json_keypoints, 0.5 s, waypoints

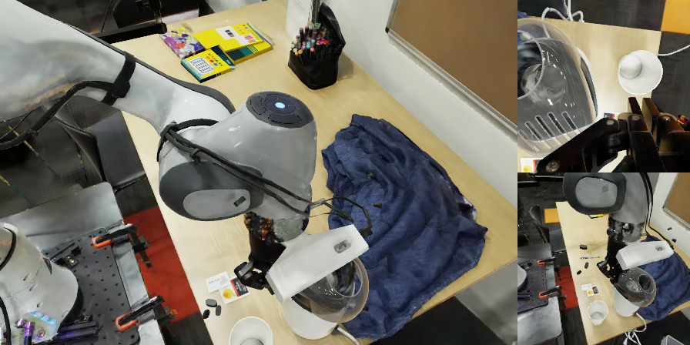R 401 -268 302, -5 -13 -99, -100 -6 6, 9. Camera 261 -475 904, 30 55 -78, 88 -47 0
{"arm": {"points": [407.2, -251.7, 420.5, 415.3, -266.9, 300.8, 386.2, -268.8, 302.7]}}

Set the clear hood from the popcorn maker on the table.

{"arm": {"points": [553.2, -362.8, 429.4, 542.3, -324.3, 315.3, 514.4, -322.7, 322.2]}}
